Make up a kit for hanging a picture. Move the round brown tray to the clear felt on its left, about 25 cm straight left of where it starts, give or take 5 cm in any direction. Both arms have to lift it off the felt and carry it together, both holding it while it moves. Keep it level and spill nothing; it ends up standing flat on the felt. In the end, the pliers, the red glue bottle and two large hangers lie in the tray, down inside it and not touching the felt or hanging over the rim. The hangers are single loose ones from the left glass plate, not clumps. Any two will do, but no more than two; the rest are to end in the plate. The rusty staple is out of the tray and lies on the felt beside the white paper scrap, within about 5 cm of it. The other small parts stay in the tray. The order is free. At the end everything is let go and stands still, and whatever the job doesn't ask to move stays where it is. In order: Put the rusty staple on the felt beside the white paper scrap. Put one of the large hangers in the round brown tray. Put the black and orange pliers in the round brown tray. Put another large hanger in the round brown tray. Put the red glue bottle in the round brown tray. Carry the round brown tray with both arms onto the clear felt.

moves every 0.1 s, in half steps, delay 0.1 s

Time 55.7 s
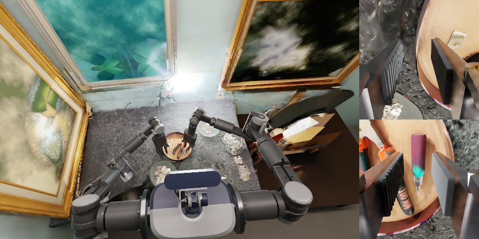C557 R507811390490599497580506441026e592721368 L466819382513597481583500556027e402756340

R500472502
R498472500
R498470500
R500482502
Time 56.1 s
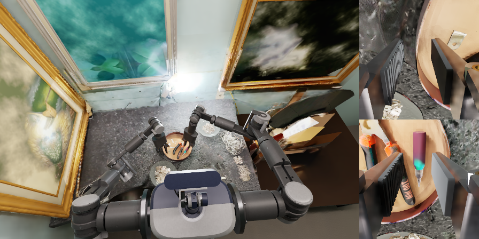C557 R506805390490599497580506441026e592718369 L466819382513597481583500556027e402756340

R500496502
hold
hold
R503504510504498500500e504500500
R514514535516492499500e512498501
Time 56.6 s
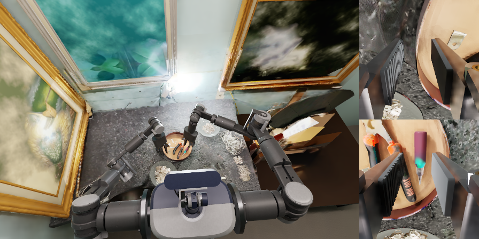C557 R506804391489599498581507441026e594717369 L466819382513597481583500556027e402756340

R524526566530484496500e522496503
R532530588542476495500e530492504
R535526601553466494500e540490505
R533516604557456492500e546490503
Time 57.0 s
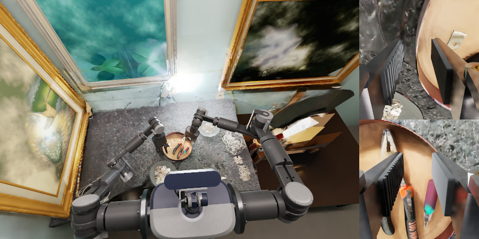C557 R512810410490596528590521462026e599716370 L466819382513597481583500556027e402756340

R524506592557448490500e548488503
R511498569555442490500e550486501
R499494540551436489500e552484500
R494496506545434487500e550484499
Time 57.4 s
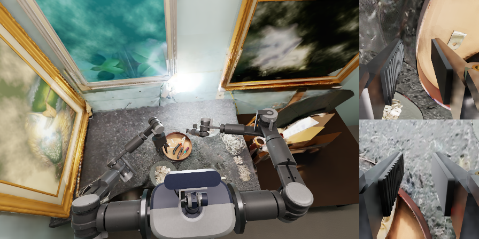C557 R513809426475577558597520515026e609713370 L466819382513597481583500556027e402756340

R488500477537436488500e546484497
R487508455529442490500e540484497
R494510447523450492500e532486496
R495510450515462493500e526490498
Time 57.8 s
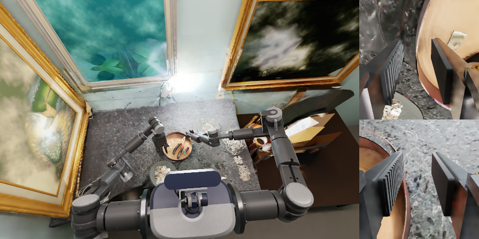C557 R509809418453565559581504559026e617710370 L466819382513597481583500556027e402756340

R500508470508480495500e514496499
R501504488502492498500e504498498
hold
hold
